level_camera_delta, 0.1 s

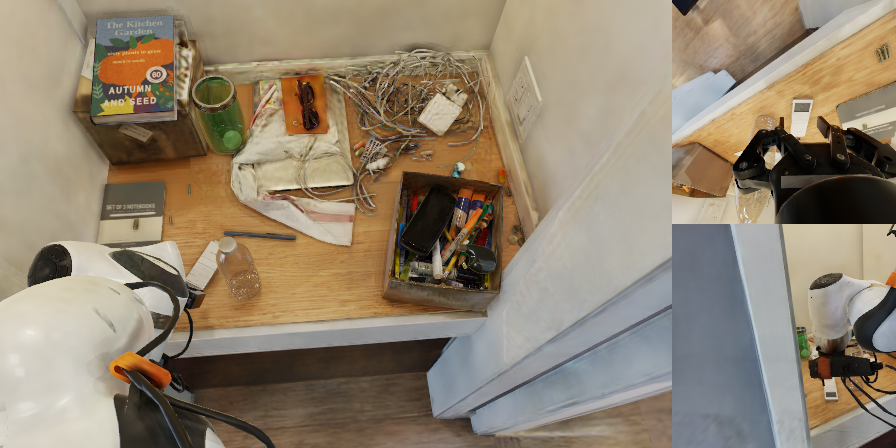R -282 870 317, 16 94 29, -89 1 45, 62. Camera 943, 0 89 46, 100 0 0

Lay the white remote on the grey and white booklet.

R498506508502500500500
